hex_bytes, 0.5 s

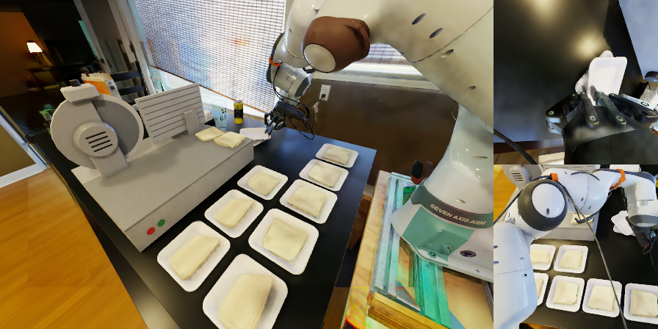R 96 425 860, -47 88 1, -88 -47 1, 17. Camera 473, -2 59 80, 100 4 0

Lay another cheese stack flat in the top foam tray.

8029194C38D77D88C35A3
